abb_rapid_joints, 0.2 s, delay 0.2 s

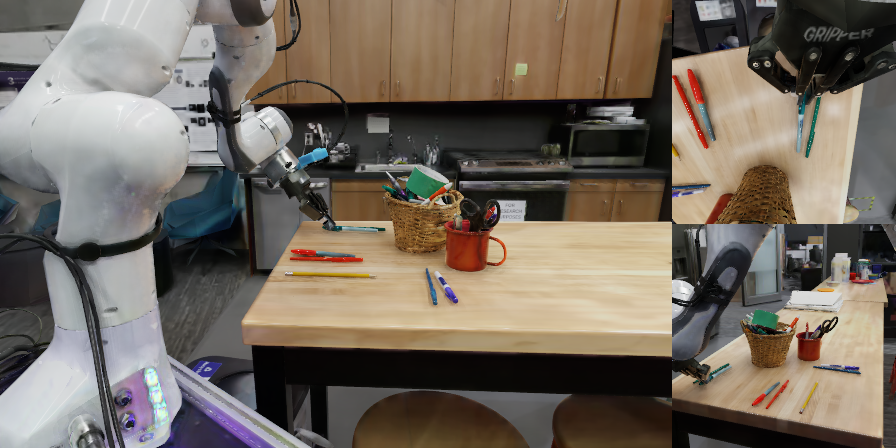R joints 11 32 17 -105 -59 118 -50, 614 152 20, 26 -59 -76, 91 41 -1, 12. Camera -200 -502 306, 76 59 -26, 61 -79 -2
MoveAbsJ [11.1,31.9,17.1,-105.4,-59.4,118.4,-49.6], vmax, fine, tool0;
g_MoveTo 11.9;

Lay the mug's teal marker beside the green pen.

MoveAbsJ [11.2,31.6,17.1,-105.6,-59.2,118.4,-49.7], vmax, fine, tool0;
g_MoveTo 0.3;
